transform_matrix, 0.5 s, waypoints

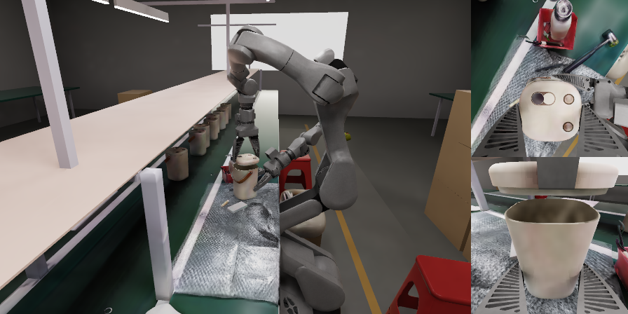R 294 -62 54, 74 47 -47, 54 -84 0, 106. L 314 -52 194, 0 0 -100, -85 -53 1, 114. Camera 189 1217 665, 13 -93 -34, -99 -14 0
right matrix: 0.395 0.538 0.744 0.294 0.254 -0.843 0.474 -0.062 0.883 0.002 -0.470 0.054; gripper: 0.106
left matrix: 0.526 -0.850 -0.005 0.314 -0.850 -0.526 -0.003 -0.052 0.000 0.006 -1.000 0.194; gripper: 0.114

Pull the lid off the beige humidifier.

right matrix: 0.396 0.537 0.745 0.294 0.254 -0.844 0.473 -0.062 0.883 0.002 -0.470 0.054; gripper: 0.103
left matrix: 0.528 -0.849 -0.001 0.315 -0.849 -0.528 -0.002 -0.051 0.002 0.002 -1.000 0.196; gripper: 0.109
